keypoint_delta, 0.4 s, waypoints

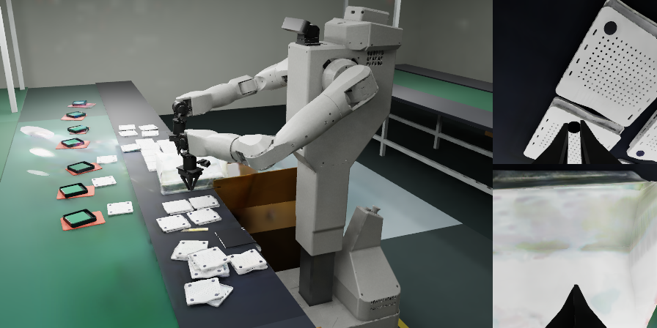R -311 714 2111, -8 100 -3, -93 -8 -36, 0. L -237 806 1910, 0 100 0, 77 0 -64, 10. Camera 876, 0 34 94, 100 0 0

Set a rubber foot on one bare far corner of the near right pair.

R499498499499500499499500499 L503512507495501502502501497
